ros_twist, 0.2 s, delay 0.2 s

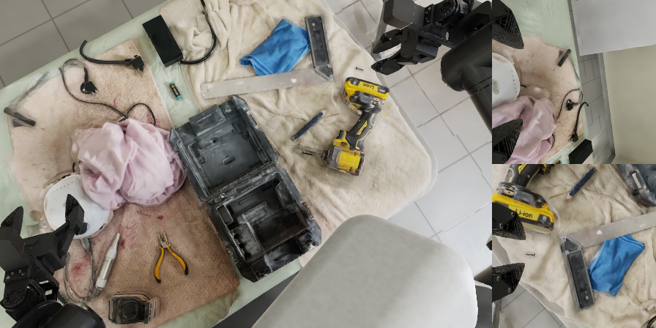R 414 -448 98, 29 27 -92, 76 -65 5, 32. L 494 325 170, 80 -24 -55, -29 -96 1, 92. Camera 196 35 1076, 16 -10 -98, -52 -86 0

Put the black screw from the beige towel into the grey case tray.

right_twist: {linear: {x: -0.003, y: -0.005, z: -0.045}, angular: {x: -0.02, y: 0.06, z: 0.13}}
right_gripper: {position: 0.022}
left_twist: {linear: {x: 0.000, y: 0.000, z: 0.000}, angular: {x: 0.00, y: 0.00, z: 0.00}}
left_gripper: {position: 0.092}
